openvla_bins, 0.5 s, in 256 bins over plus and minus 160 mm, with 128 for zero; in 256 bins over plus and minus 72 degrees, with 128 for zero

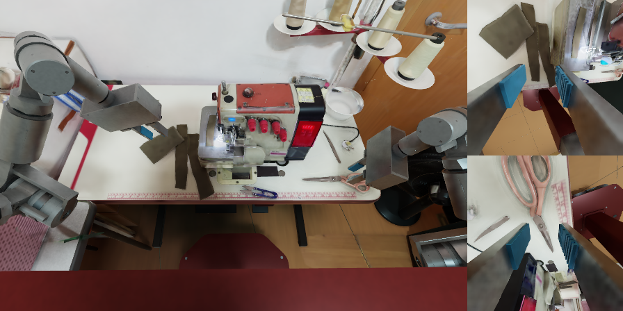R 367 58 684, -20 42 88, -31 83 -47, 36. L -212 -61 608, 30 34 89, 95 -17 -26, 38. Base. Head 0 60. Camera 709, 0 -49 -87

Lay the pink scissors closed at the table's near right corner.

129 121 106 129 128 128 123 128 128 128 128 128 128 129 128 128 128 128 128
